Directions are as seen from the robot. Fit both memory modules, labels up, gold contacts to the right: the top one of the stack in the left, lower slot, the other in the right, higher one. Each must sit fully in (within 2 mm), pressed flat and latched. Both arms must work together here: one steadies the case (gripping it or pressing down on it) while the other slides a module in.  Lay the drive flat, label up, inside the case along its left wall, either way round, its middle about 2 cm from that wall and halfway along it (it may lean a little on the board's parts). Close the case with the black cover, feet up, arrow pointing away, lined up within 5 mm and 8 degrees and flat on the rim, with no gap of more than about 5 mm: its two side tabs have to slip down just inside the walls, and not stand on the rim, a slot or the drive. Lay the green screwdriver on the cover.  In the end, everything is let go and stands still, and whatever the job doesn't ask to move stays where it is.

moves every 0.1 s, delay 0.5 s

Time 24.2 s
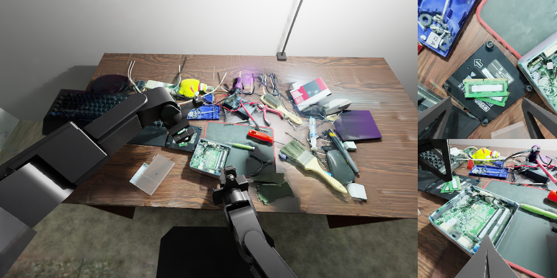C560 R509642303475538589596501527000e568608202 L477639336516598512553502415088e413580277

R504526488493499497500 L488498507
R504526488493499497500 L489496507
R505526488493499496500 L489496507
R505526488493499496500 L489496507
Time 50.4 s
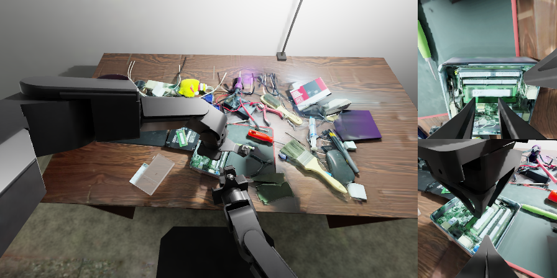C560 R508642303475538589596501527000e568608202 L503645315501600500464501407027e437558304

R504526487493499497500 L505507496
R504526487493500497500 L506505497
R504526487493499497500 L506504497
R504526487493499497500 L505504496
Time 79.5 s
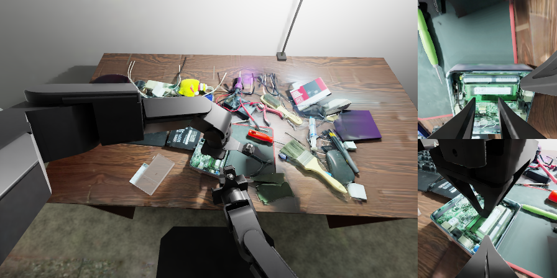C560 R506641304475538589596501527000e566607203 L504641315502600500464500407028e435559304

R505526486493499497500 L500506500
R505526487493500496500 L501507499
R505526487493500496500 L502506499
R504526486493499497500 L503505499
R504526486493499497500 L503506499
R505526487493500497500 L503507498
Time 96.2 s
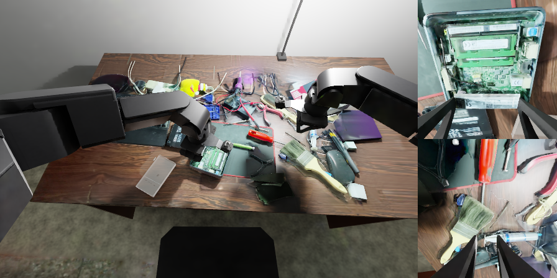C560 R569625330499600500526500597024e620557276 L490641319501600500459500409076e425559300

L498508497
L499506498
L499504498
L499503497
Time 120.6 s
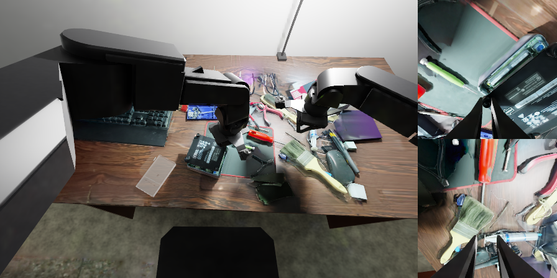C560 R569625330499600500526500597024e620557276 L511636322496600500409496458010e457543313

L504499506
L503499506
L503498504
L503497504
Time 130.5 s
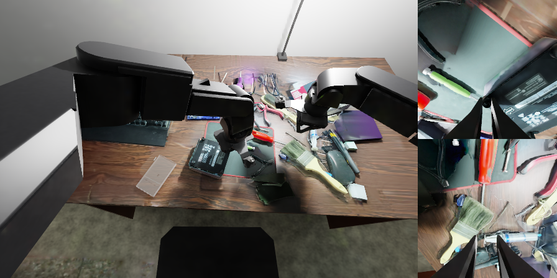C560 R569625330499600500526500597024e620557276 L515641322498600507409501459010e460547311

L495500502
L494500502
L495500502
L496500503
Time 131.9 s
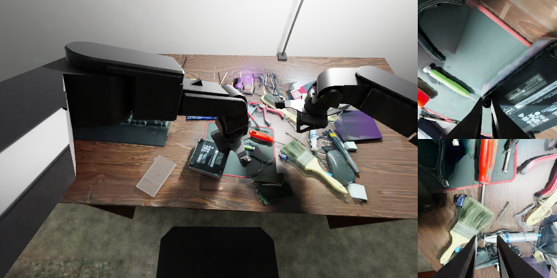C560 R569625330499600500526500597024e620557276 L514641322503600506409505459010e456547311

Re501494503 L499500501500500500517
Re501494503 L499500501500500500514
R503499500 L500499500
R503497502 L502499499
R502498501
R501499501
L501495499
L501490499
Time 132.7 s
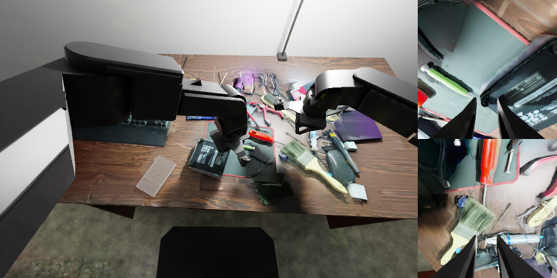C560 R569626330500600499525501597024e620556277 L514641322502600506409505459025e456547311

L501484500
Re502489505 L501479504
Re502487506 L492472505
R504498500 L483469503
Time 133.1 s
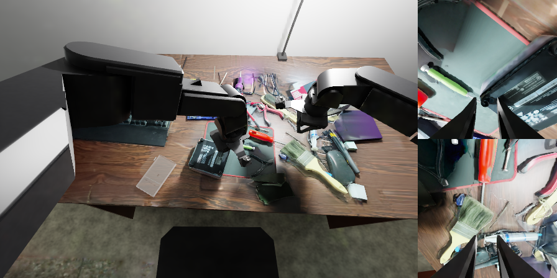C560 R570625330500600500526500597024e620555277 L513641322502600506409504459025e455546311

L482474504
R489502499 L478483503
R481505498 L474490500
R475507497e489499513 L465492500
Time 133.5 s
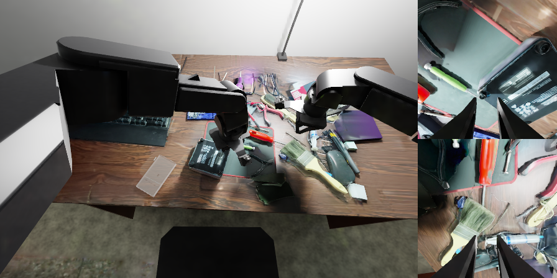C560 R569625330499600499526501596024e621554277 L512636321501600505409503459025e453544312

R473507496499497502500e489497514 L473493503
R472505496499496501500 L474494502
R469503501 L472494500
R462505499 L462494501
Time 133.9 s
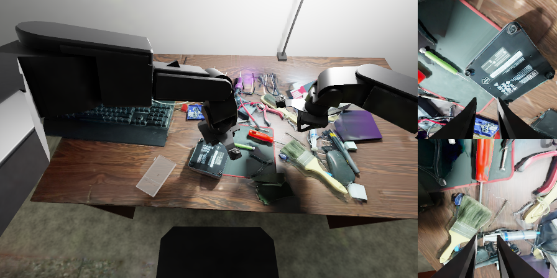C560 R570624331501600500528499596024e621552278 L504629321502600505409504459025e443539312

R470505497 L472495503
R471507496e484499515 L475494500e477495492
R471509496e482499516 L473494500e475494490
R465508496 L464494500
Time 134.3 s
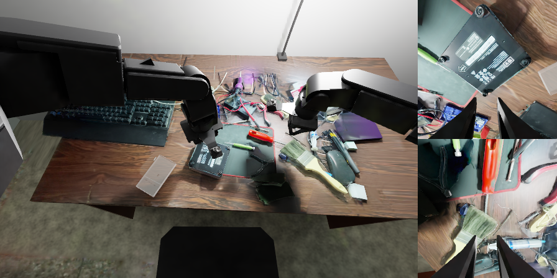C560 R563627330501600500528500596024e618553281 L492628322502600505409504459025e433537311

R470503500 L474494502
R473504499 L476494502
R474508498 L473494501
R466509496e476501516 L461494500
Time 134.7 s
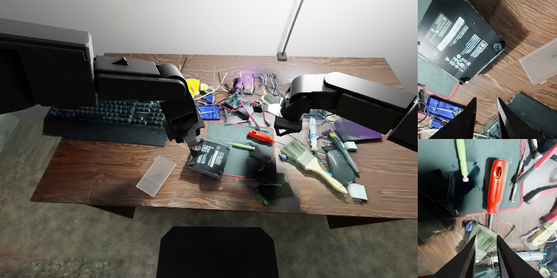C560 R553630329501600499527501596024e612556286 L478627322502600505409504459025e421533307

R474508497e480497515 L471495502
R479507499 L475495501
R478506504 L473495501
R472508502 L462493501
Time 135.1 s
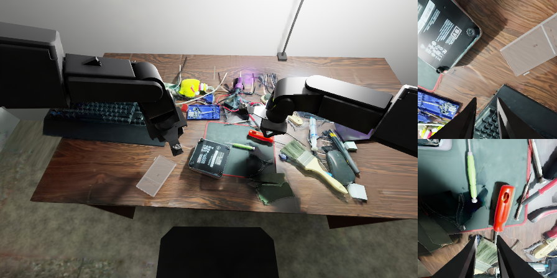C560 R544630329499600500527500596024e607557289 L468626323502600505409504459025e413531304

R477508499 L471494501
R488510499e486496510 L476495500
R496513500e490494508 L479496501
R498512501 L475495501e483496486
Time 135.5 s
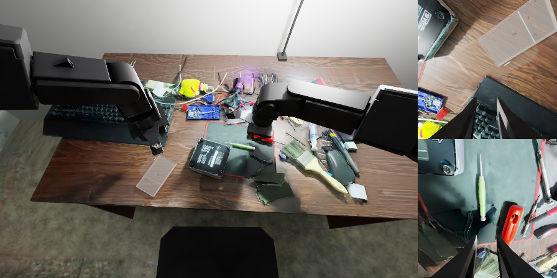C560 R534633328499600499526501596024e599559293 L455625323503600505409504460025e405526299

R494507504 L478495502e485499487
R493506503 L487496501
R495507501 L491499499
R497509500 L495499500
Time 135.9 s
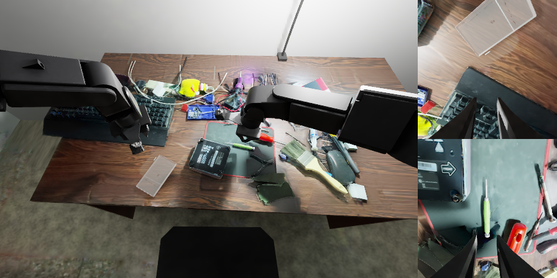C560 R528636327498600499525501597024e595560295 L445624323502600505409504459025e399522295

R497510501 L497501499
R497511500e491497506
R497510499e492497506 Le497505497
R498509499 Le497505497
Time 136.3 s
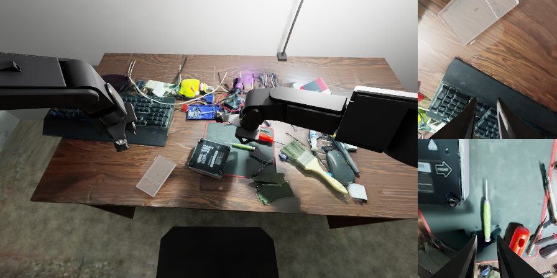C560 R527638328498600499526501597024e593560296 L436622324502600506409504459025e394521291

R496506503 L502500498
R496506503 L501501497
R496505502 L501501498
R497504501
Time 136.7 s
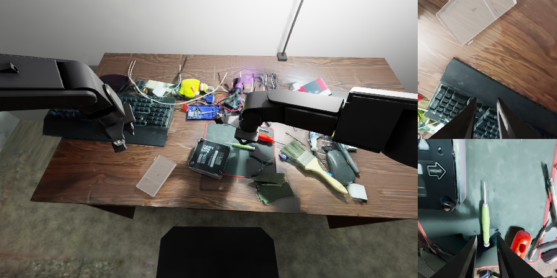C560 R528641328499600499526501597024e592560296 L435622324502600506409504459025e393521291

R496503501
R496502500
R496502500
R497501500
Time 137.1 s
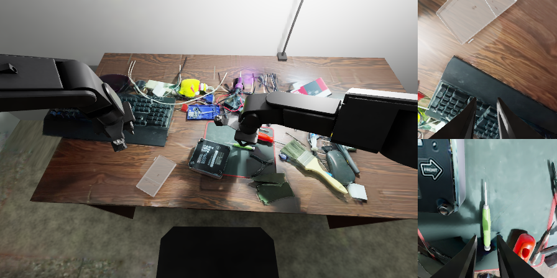C560 R527643328499600499526501596024e591560297 L435622324502600506409504459025e393521290

R499500502
R500499502
R500499502
hold
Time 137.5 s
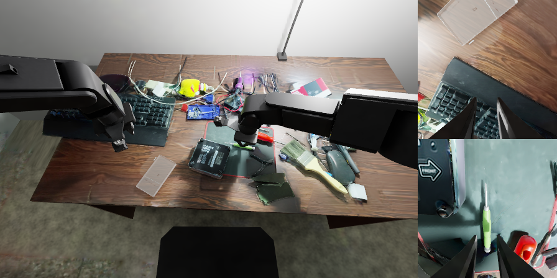C560 R527644328499600499526501597024e591560297 L436622324502600506409505459025e393522290

hold
hold
R500503501
R500507500
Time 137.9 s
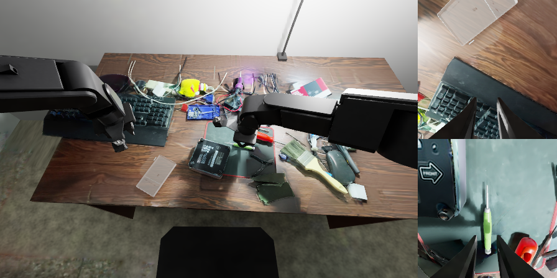C560 R527644328499600499525501597024e590560297 L436622324502600506409505459025e392522290

R500509500
R501510499500499499500
R501507498
R501507497
R501508497
R501510496
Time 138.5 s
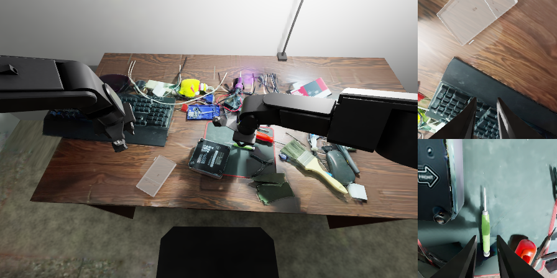C560 R526645329499600500526501597024e589560298 L436622324502600506409504459025e392522290

R501511495
R501509494
R501506494
R501504495
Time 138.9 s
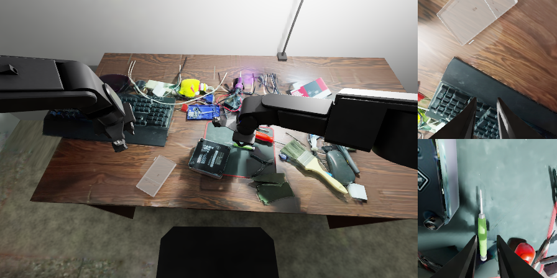C560 R526646330499600501525500597024e588561298 L436622324502600506409504459025e392522290

R501504495
R501504495
R501504495
R500503496
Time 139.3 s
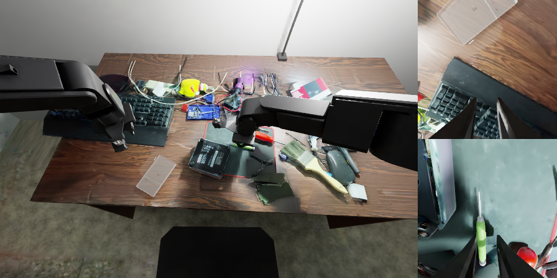C560 R526648330499600501525500597024e587561298 L436622324502600506409504459025e392522290

R501502498
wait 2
R500500499500500500475
R500500500500500500475
R500500500500500500489
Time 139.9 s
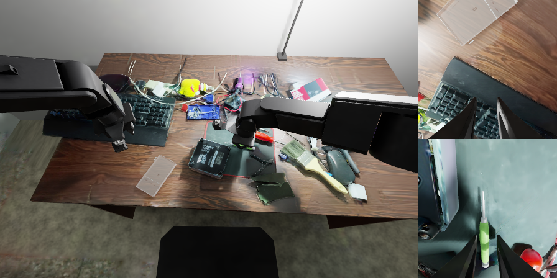C560 R527649329499600500525500597024e587562298 L436622324502600506409504459025e392522290

R500500500500500500490
R500500500500500500490
R500498500
R500497500
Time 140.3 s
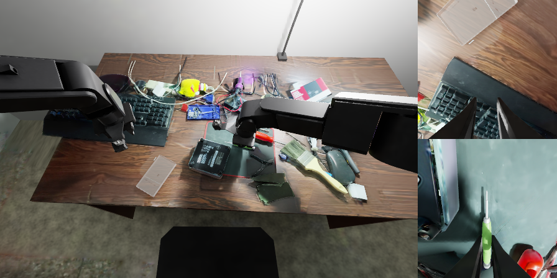C560 R527649329499600500525500597011e587562298 L436622324502600506409504459025e392522290

R500474500
R500451500
R485451498502500503490
R476462499503502503490
R475480491
R468490486500499503490
R463494484500501502490
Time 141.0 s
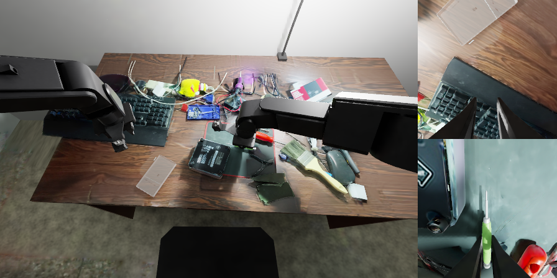C560 R527646326502600497525502597011e588561298 L436622324502600506409504459025e392522290

R458496480e472502509
R468497484500499502490e478495510
R473497488501499500490
R474495492501501501490
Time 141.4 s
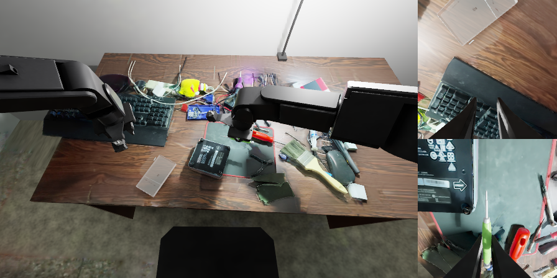C560 R521634326501600500528499596011e589558299 L436622324502600506409504459025e392522290

R471496489500500501490
R475498488e478496507
R486506491e484495506
R495509497
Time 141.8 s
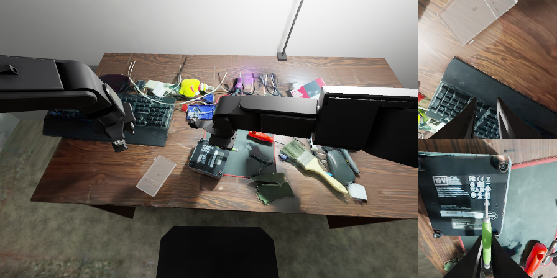C560 R509635320500600500531500595011e580560301 L436622324502600506409504459025e392522290

R497506504
R497506504
R497506502e492494504
R497505501e492493505
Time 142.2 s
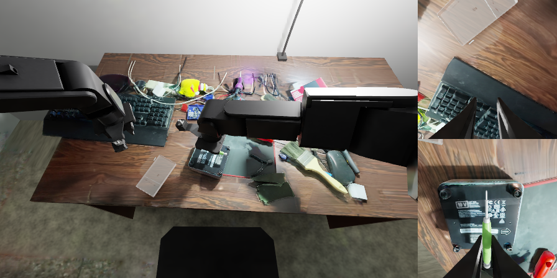C560 R500635315499600499532501595011e574561302 L436622324502600506409504459025e392522290

R500503502
R499500507
R499501506
R498502504
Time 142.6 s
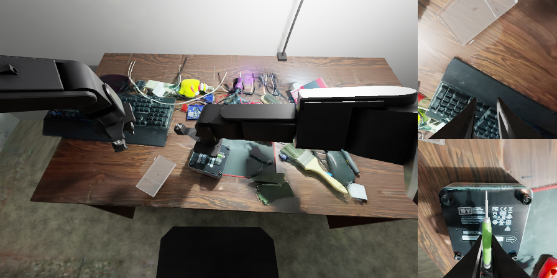C560 R498638315499600499532501595011e571561303 L436622324502600506409504459025e392522290

R498502503
R499501503e496494504
R500500504e497494504
R501501502
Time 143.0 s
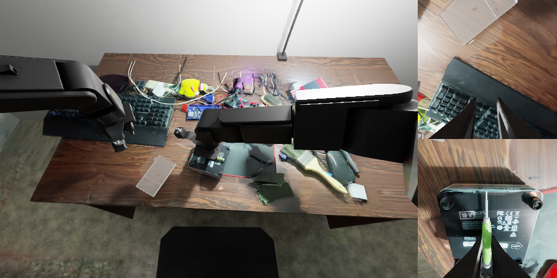C560 R498640314499600499532501595011e570560304 L436622324502600506409504459025e392522290

R500500503
R500500502
R501500502
R501500502
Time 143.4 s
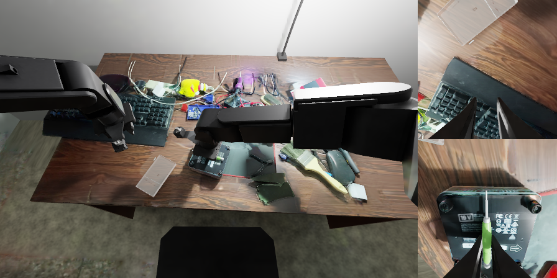C560 R498640315499600500531501595011e569560304 L436622324502600506409504459025e392522290

R501501502
R501501501500501500516
R501501501500501500516
R501501501500501500513
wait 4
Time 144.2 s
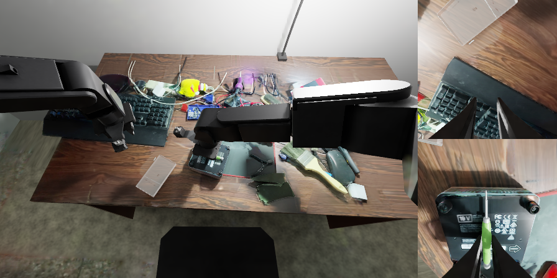C560 R498641315499600500532500595018e569559304 L436622324502600506409504459025e392522290

R500494500
R500489500
R500484499
R499479501
R505469503
R514461503e520472509
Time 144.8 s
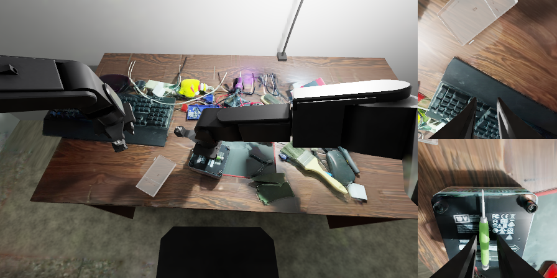C560 R498641316500600500533500595025e569559304 L436622324502600506409504459025e392522290

R527468504e530471506
R536480505502498500500
R542492499
R531497496
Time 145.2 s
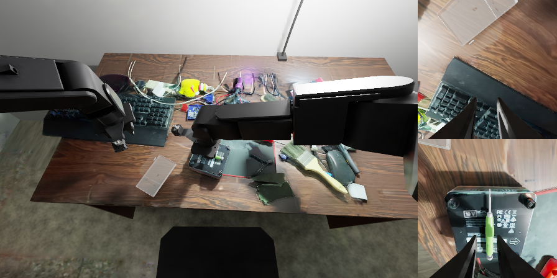C560 R497636314500600499532501595025e570557305 L436622324502600506409504459025e392522290

R528494497
R531491498e527481496
R539490500e532478494
R533492503
